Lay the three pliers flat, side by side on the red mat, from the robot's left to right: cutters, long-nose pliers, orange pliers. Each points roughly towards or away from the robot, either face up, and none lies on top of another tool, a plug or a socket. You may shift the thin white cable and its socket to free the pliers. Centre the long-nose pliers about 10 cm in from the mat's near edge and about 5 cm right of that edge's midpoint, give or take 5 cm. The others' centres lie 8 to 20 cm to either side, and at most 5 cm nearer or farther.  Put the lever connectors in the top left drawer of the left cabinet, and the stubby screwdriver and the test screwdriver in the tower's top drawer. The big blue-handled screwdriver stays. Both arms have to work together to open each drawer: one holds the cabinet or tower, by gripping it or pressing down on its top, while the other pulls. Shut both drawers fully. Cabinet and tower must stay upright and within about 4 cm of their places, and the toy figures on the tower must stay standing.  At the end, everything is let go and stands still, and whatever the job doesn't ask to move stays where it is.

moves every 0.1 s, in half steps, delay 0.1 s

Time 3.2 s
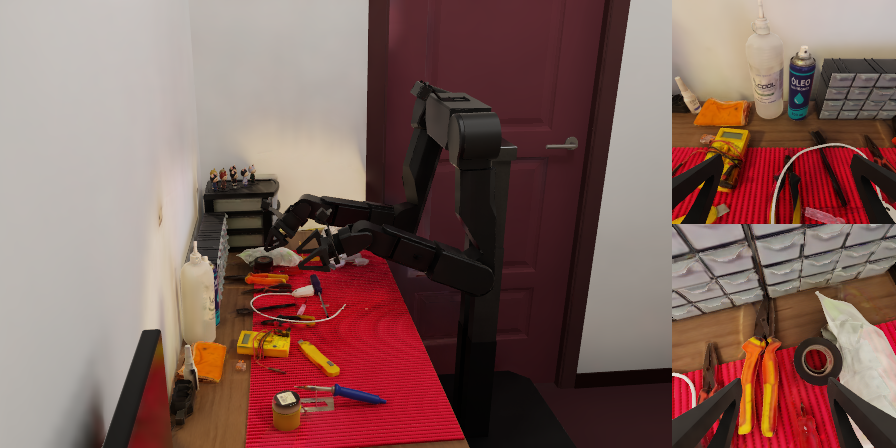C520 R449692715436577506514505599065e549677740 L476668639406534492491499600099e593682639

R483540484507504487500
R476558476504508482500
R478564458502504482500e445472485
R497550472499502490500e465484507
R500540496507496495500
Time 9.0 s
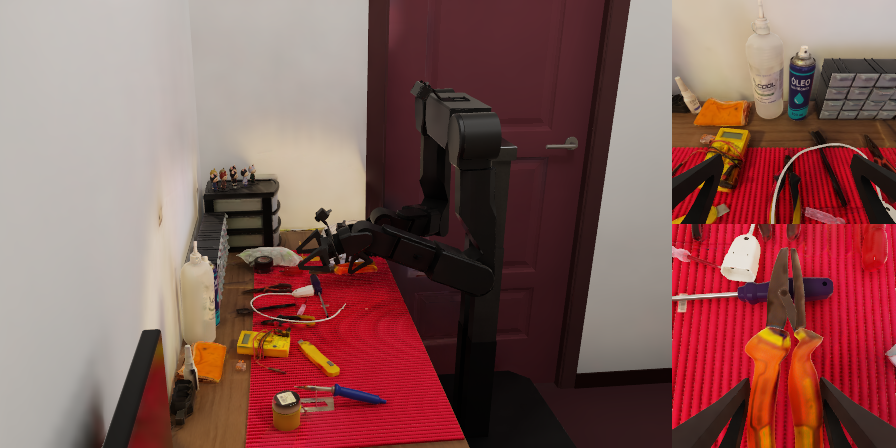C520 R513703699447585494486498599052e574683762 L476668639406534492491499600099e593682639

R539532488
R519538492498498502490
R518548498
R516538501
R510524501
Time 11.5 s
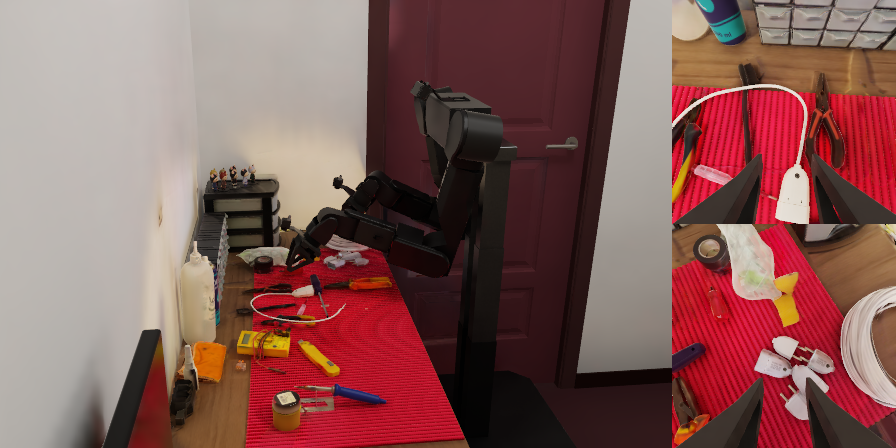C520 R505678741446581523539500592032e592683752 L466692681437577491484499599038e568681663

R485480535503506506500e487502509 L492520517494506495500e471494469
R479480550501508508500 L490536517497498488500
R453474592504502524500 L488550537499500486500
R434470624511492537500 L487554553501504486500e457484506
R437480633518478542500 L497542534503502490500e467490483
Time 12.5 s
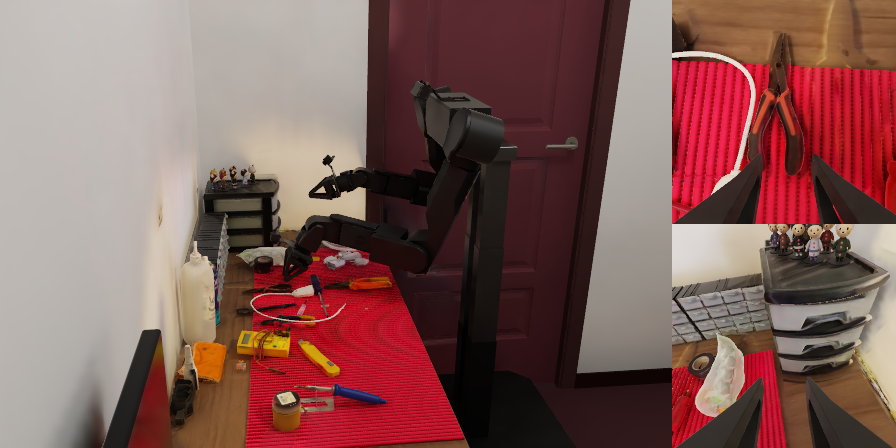C520 R478669781405532500502508600032e595668802 L463707694449586493484499599038e555677662

R440542583509486515500 L491496491492504503500
R441544569508494505500 L496500498
R450518538504498504500 L500504498
R466510523 Le479492472
R485508507 Le479492472
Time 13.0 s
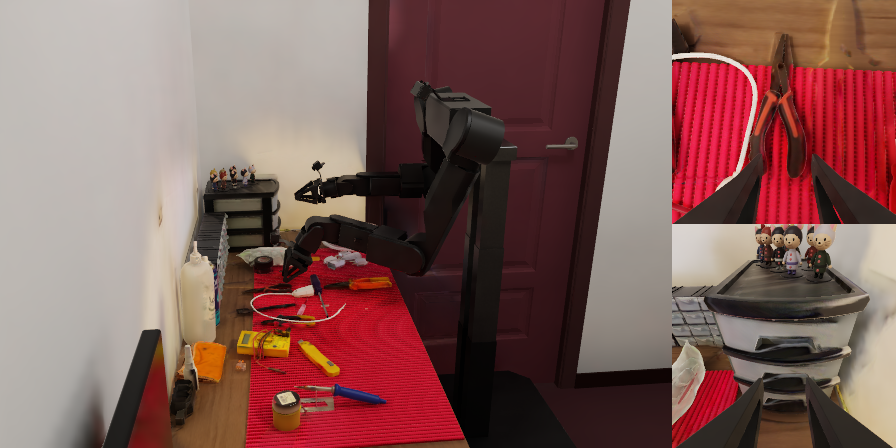C520 R466676795403521491491501600032e589661814 L463707693449585492484499599038e552676658

R492502503 L494494495494506503500
R494498503 L500500496
R494496503 L502502496
R494496501 L502502496
R494496503
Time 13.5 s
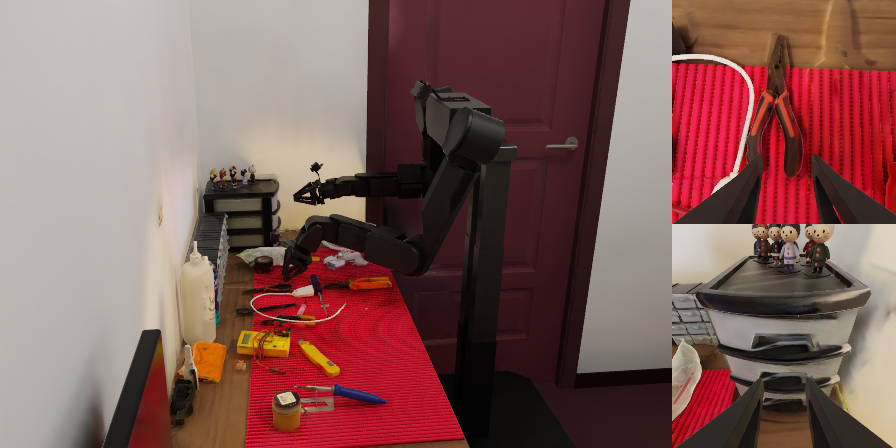C520 R465677796403522491492501600032e588661814 L463707693448585492486501599038e550675656

R496496502
L499498506
L498498504
hold
hold
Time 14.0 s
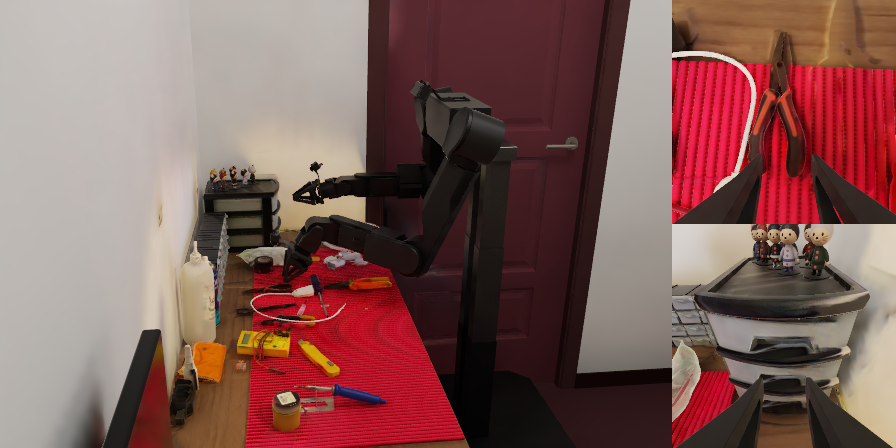C520 R465677796403521492492501600032e587661814 L463707693448585492486501599038e549675655

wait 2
R494502499 L498504502500498500494
R490504499 L496506504500498500494
R482510496 L493518509
R474516494 L491530509500498498500e482492502
R469516493 L495536512e482490502
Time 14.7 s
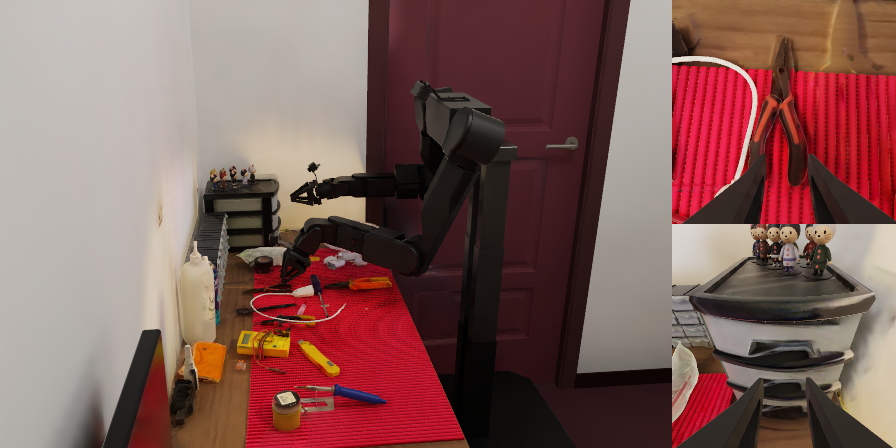C520 R462678796403521491491501600032e585662814 L461709693448585492484500599032e549674655

R467516493 L493532507
R471514493 L500528504
R473514491 L506524503
R477512490 L503510506
R479510490 L505508509e487492493
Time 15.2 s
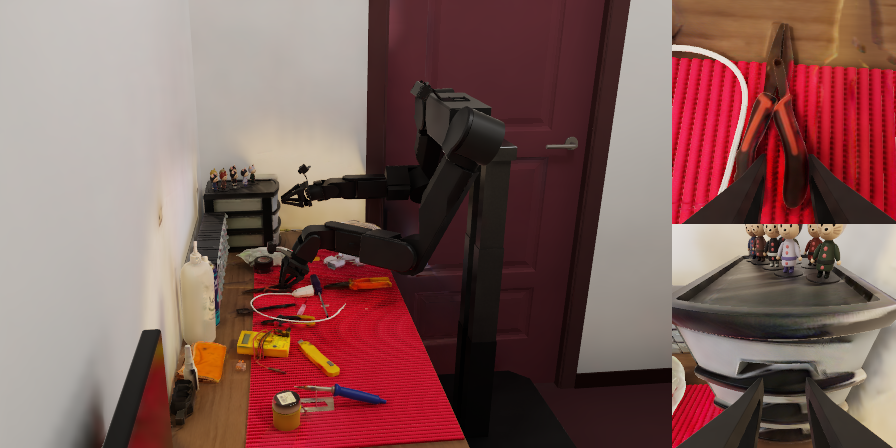C520 R454679795403521492491500600032e577663813 L460714693448585490484501599032e546673655

R485508491 L503506508e483492490
R491508491 L502502504
R497508490 L503506492
R501508490 L503506494
R501508490 L502506496
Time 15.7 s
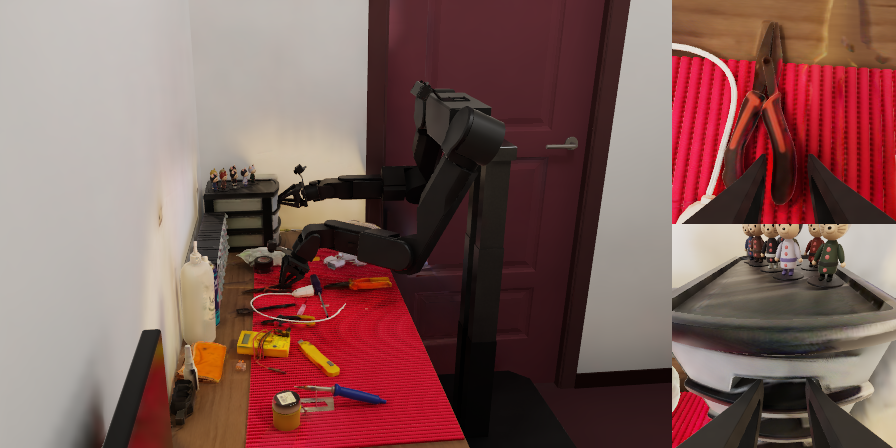C520 R451679795403521492492500600032e574663812 L460714695448585492484500599032e544672655

R501506490 L502506498
R501506492 L502504498
R500502496
hold
hold
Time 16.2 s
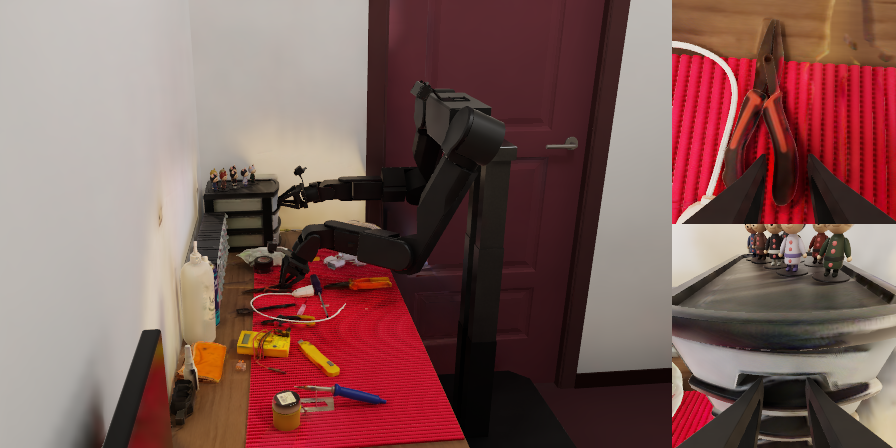C520 R451680794403521492491501600032e574664811 L460714695448585491484500599032e544672655

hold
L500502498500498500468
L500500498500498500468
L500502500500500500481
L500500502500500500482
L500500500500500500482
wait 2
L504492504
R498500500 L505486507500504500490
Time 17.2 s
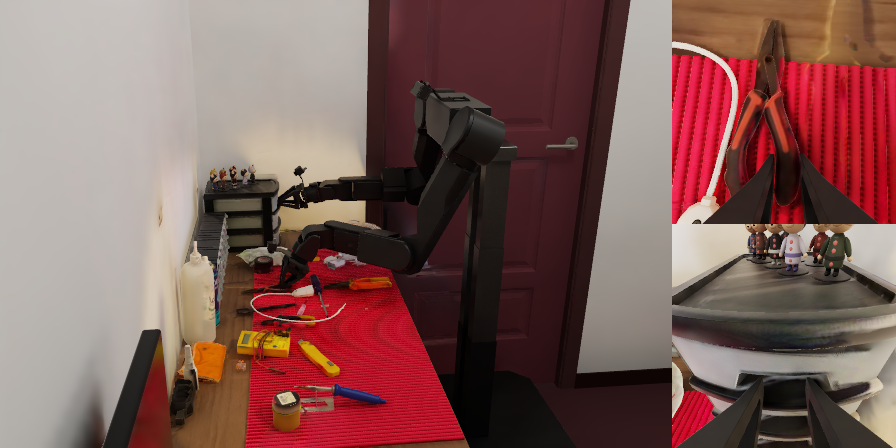C520 R451680794403521491491501600032e574664811 L460714695448585491484500599019e544672654

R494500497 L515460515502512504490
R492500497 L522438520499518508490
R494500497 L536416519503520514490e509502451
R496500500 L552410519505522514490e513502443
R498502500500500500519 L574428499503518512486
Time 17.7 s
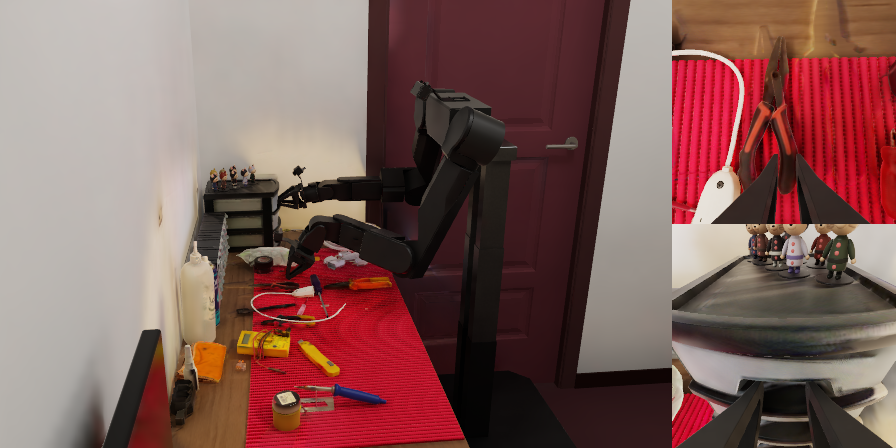C520 R450680794403521491491501600032e573664811 L466705696446584495493502600007e546673648

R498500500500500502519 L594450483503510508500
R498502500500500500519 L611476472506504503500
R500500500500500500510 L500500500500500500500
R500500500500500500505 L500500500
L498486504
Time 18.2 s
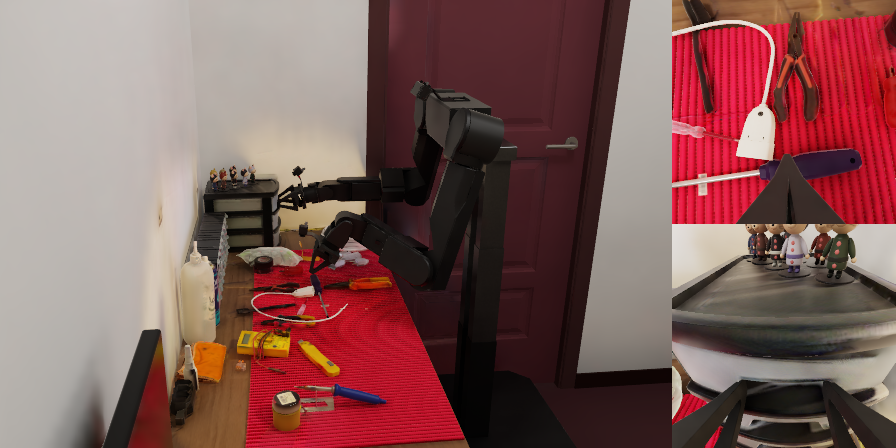C520 R450680794403521492492501600058e573664810 L481700690445584495497504600000e555675636

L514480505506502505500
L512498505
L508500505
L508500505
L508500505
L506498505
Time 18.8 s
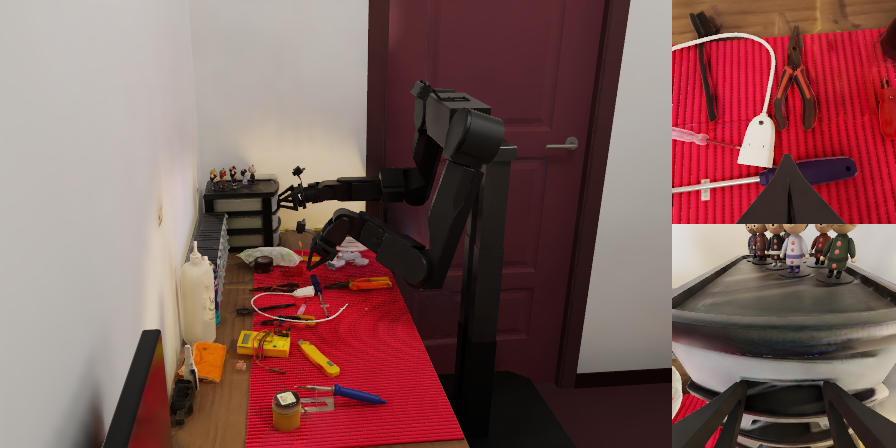C520 R450680794403521492492501600058e573664810 L480698690444583495496503600000e554675637

L502496504
L502496502
hold
hold
hold
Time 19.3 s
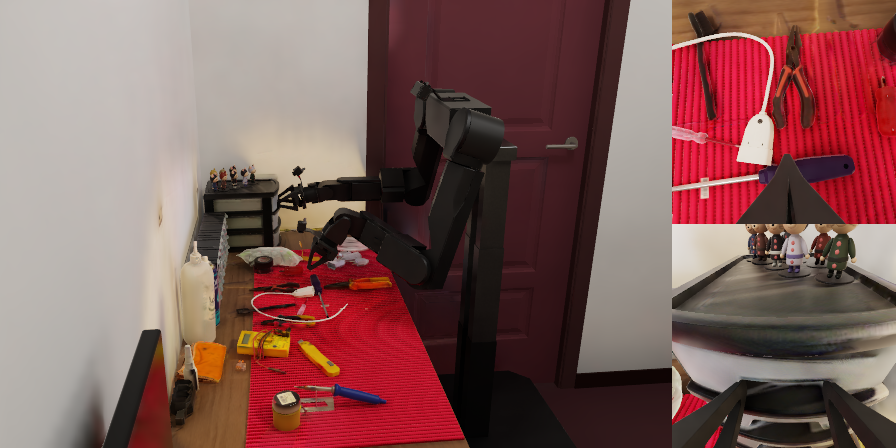C520 R450680794403521492492501600058e573664810 L481698690444582496497503600000e554675637

hold
L494502503502498498532
L487504507502496498532
R500500500500500500506 L466506515502492498523
R500500500500500500506 L450508523502490496505
R500500500500500500508 L435510528504488496500
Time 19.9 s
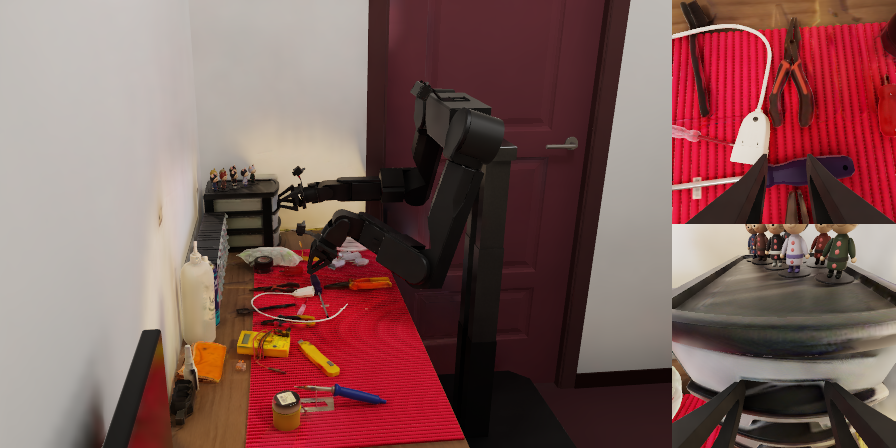C520 R450680794403521492492501600062e573664810 L480700692446584496495502600030e553675639

R500500500500500500505 L426510521504486498500
R500500500500500500507 L443524511502486496500
R498500500500500500505 L457530506500490496500
R498500500500500500532 L472524499500494496500
R498500500500500500532 L478512498e478488504
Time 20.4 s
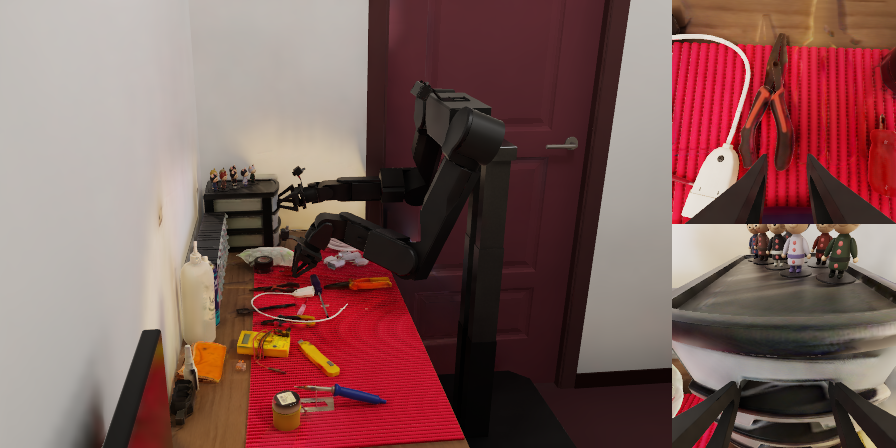C520 R450680793403521491491501600067e573664810 L469706697448585494487499599030e547673649

R498500502500500500532 L482500498e478488500
R498500500500500500531 L482490498
R498500500500500500531 L488494501
R498500500500500500531 L490496499
R498500502500500500531 L490496499
R498500500500500500531 L490496499
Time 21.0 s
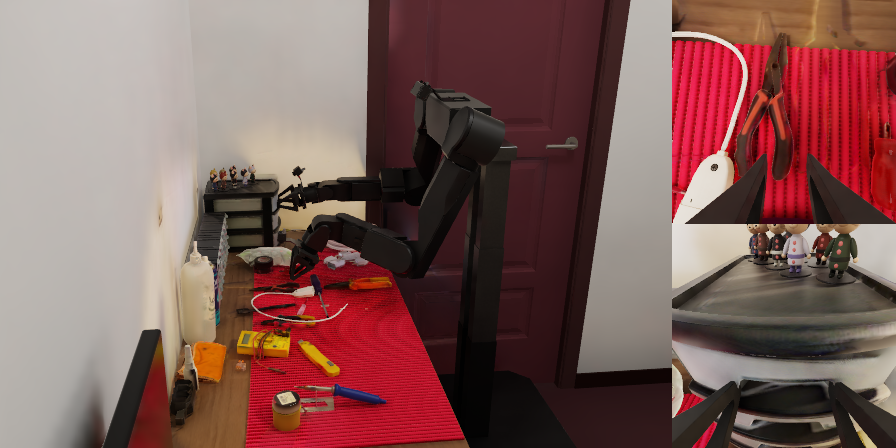C520 R450680793403521491491501600067e573664810 L468707697449586494486498599030e545672649

R498500502500500500531 L492494501
R498500502500500500531 L496496502
R498502502500500500531
R500500502500500500531
R500500502500500500531
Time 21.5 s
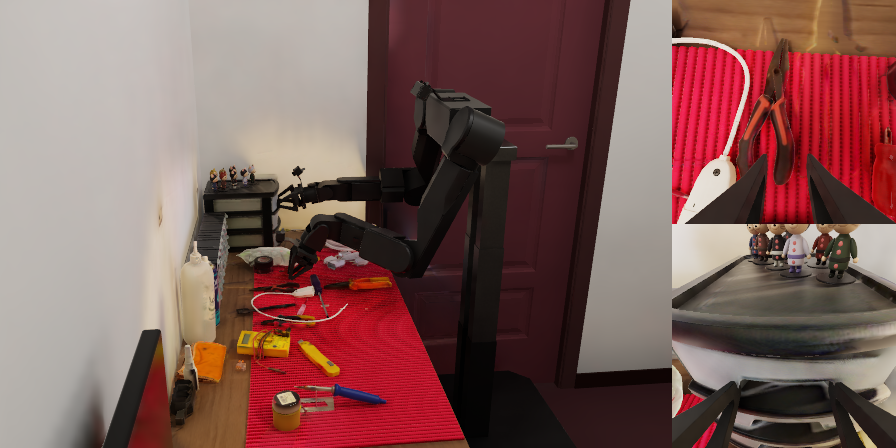C520 R450680793403520491491501600067e573664810 L466707696448585494486498599030e544672649

R500500502500500500531
R500500502500502498531 L496504498498498500500
R500500502500502500531 L494508497
R500500500500500500531 L492518497498496502500
R500500500500500500531 L492526501498494500500
R500500500500500500531 L498534504500494498500
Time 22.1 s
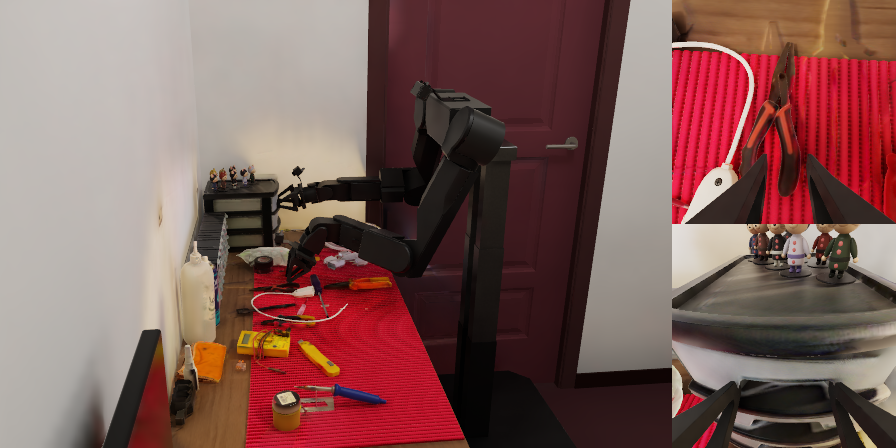C520 R449680793403521491491501600067e573664810 L465709695447584491484501599030e544672650

R500500500500500500531 L498536500
R500500500500500500531 L502528496e496498500
R500500500500500500531 L506522497e492494495
R500500500500500500531 L502508498
R500500500500500500531 L501504494
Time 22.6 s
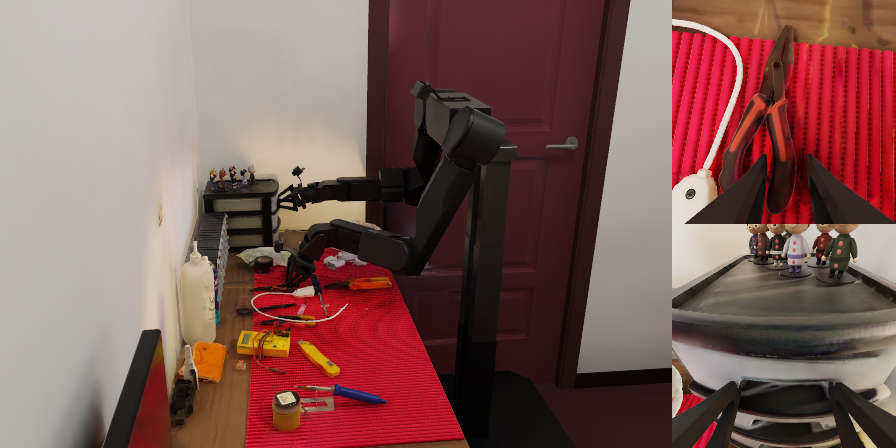C520 R449680793403521491491501600067e573664810 L465714697448585491481499598031e543671652

R500500500500500500531 L501504492
R500500500500500500531 L501504492
R500500500500500500531 L501504492
R500500500500500500531 L501504492
R500500500500500500531 L501504494
R500500500500500500531 L501504494
R500500500500500500531 L501504494
R500500500500500500531 L500502496
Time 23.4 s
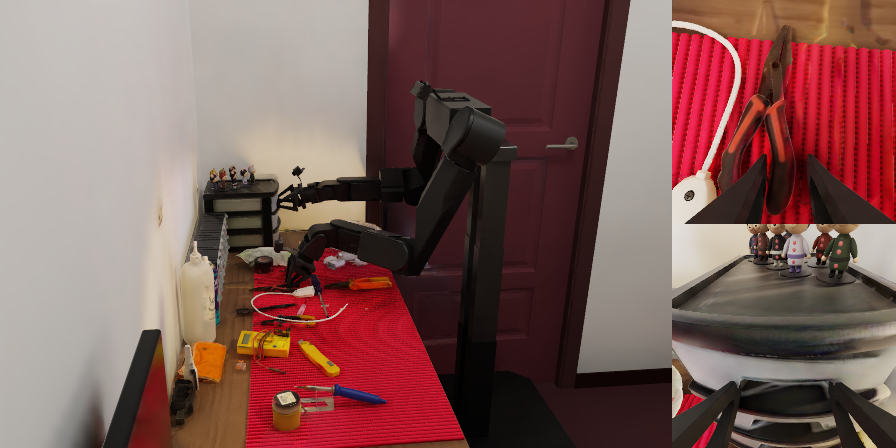C520 R449680793403521491491501600067e573664810 L464714697448585491482500598031e543671652

R500500500500500500531 L500502496
R500500500500500500531 L500502496
R500500500500500500531 L500502496
R500500500500500500531 L500502496
R500500500500500500531
R500500500500500500531 L500502498498500498469
R500500500500500500531 L500502498498500498469
R500500500500500500531 L502502502500500500482
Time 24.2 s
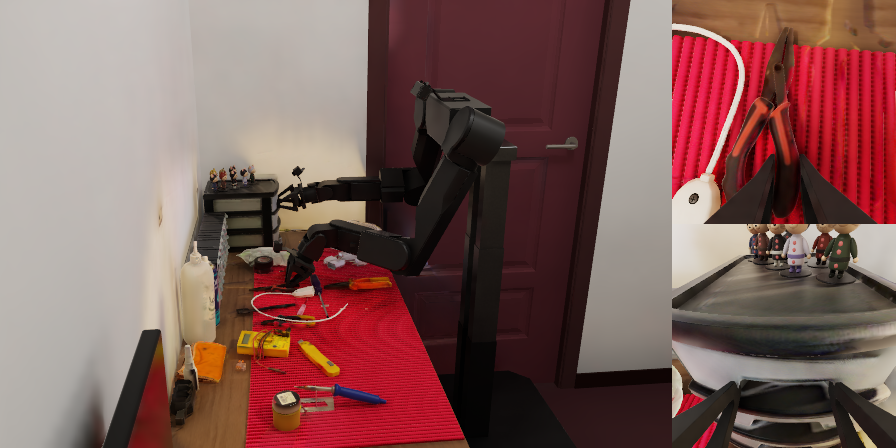C520 R449680793403521491491501600067e573664810 L464714696448585490482500598019e543671651

R500500500500500500531 L502502502500500500482
R500500500500500500531 L502502504500500500482
R500500500500500500531
R500500500500500500531
R500500500500500500531
R500500500500500500531
R500500500500500500531
R500500500500500500531
R500500500500500500531
R500500500500500500531
R500500500500500500531
R500500500500500500531 L500494502
R500500500500500500531 L500490504
R500500500500500500531 L501474506
R500500500500500500531 L505460509
R500500500500500500531 L509440511
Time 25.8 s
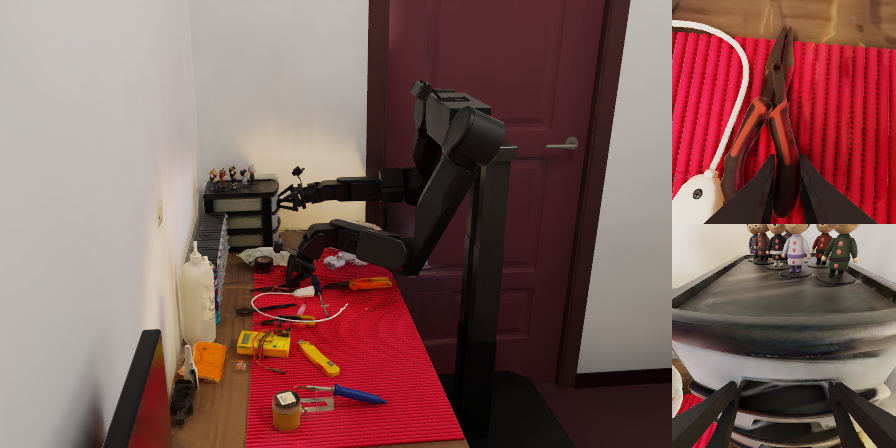C520 R449680793403521491491501600067e573664810 L465714696450586488480502598018e542671651

R500500500500500500531 L507422507501504506490e477484472
R500500500500500500531 L516414500503504510490e480484460
R500500500500500500531 L525412494503504514490
R500500500500500500531 L555436487505504511490
R500500500500500500531 L576456481505504509490
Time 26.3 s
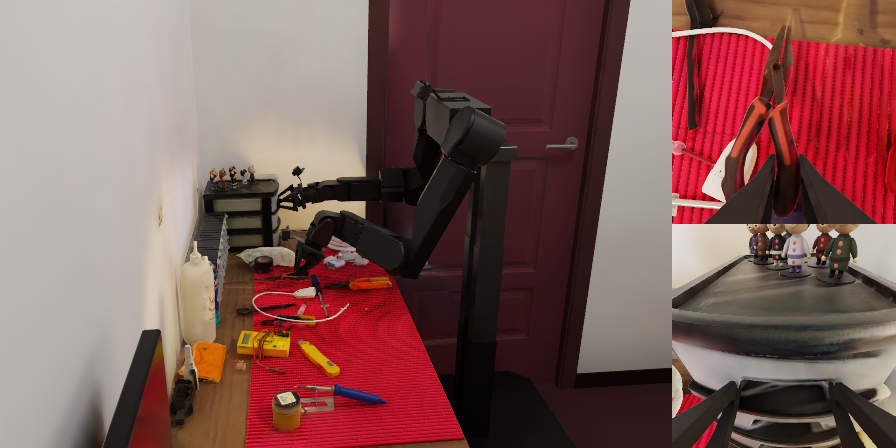C520 R449680793403521491491501600067e573664810 L473702692452586486478504597018e541669643

R500500500500500500531 L595474471505504507490
R500500500500500500531 L609490468506504503490
R500500500500500500531 L612490464506504503490
R500500500500500500531 L608486466508504503490e614534460
R500500500500500500531 L608484466508502503490e635538471
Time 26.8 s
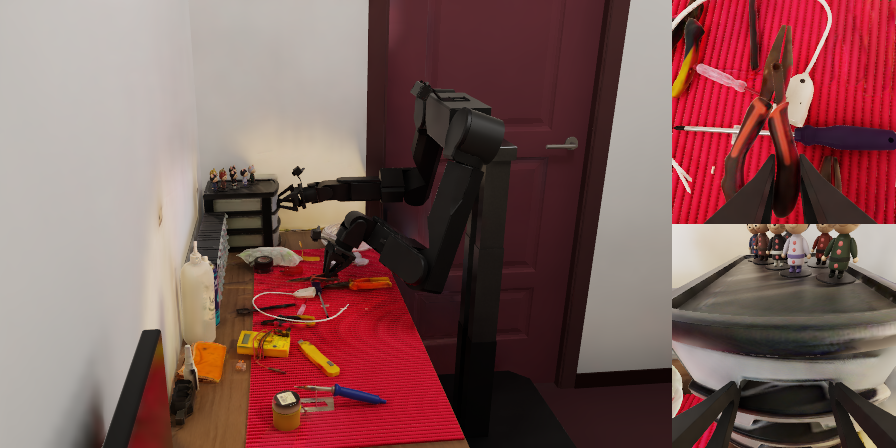C520 R449680793403521491491501600067e573664810 L495700680450585484478505597018e555673629

R500500500500500500531 L614488459512494501490
R500500500500500500531 L598484459508498505490
R500500500500500500531 L589484452503498506490e624502465
R500500500500500500531 L577496469506500505490e620500483
R500500500500500500531 L580512479510496499490
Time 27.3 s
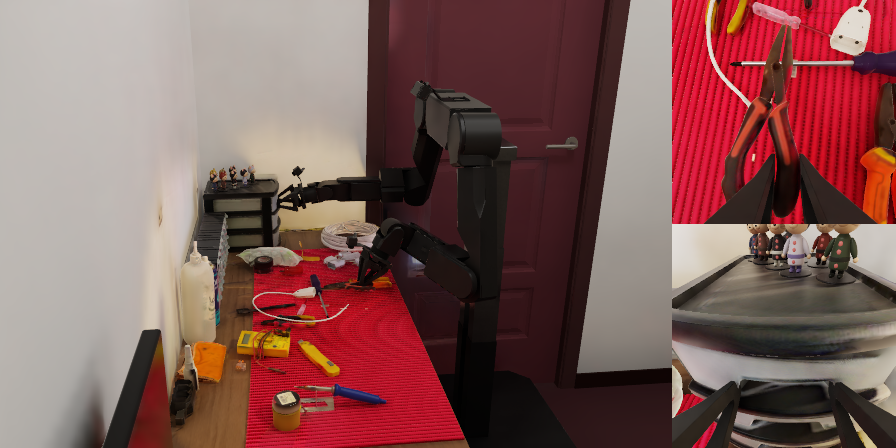C520 R449680793403521491491501600067e573664810 L520702669449584483476505597018e583677621

R500500500500500500531 L549522491506500501490
R500500500500500500531 L527524490504500504490
R500500500500500500531 L524532504e536496499
R500500500500500500531 L526540506e538498506
R500500500500500500531 L520530502
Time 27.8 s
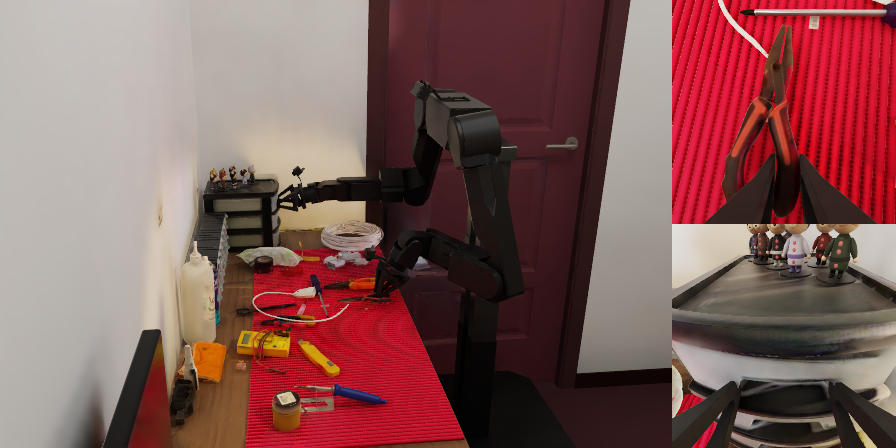C520 R449680793403521491491501600067e573664810 L530710667449585486475502597018e597676618

R500500500500500500531 L502510498
R500500500500500500531
R500500500500500500531 L498492502
R500500500500500500531 L498492502
R500500500500500500531 L498492502
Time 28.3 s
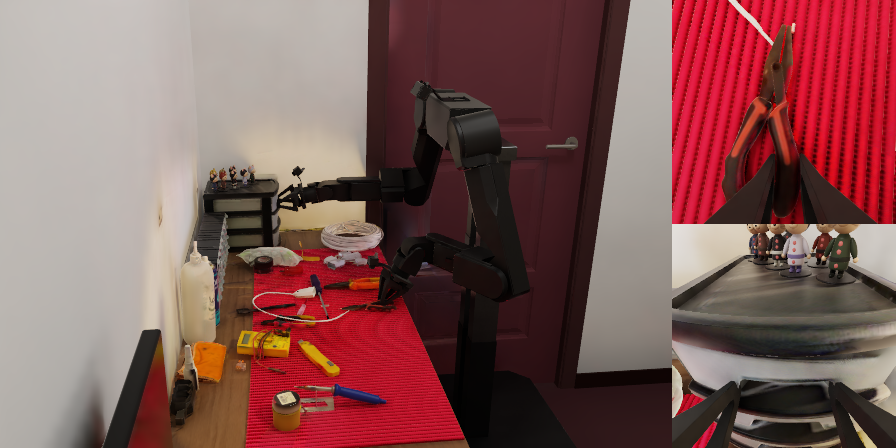C520 R449680793403521491491501600067e573664810 L532714667449585485476503597018e599675618

R500500500500500500531 L498492502504498502518
R500500500500500500531 L498492502504498502518
R500500500500500500531 L496482504504500502516
R500500500500500500531 L497474506
R500500500500500500531 L481446510501508508500
R500500500500500500531 L466426517501512512500
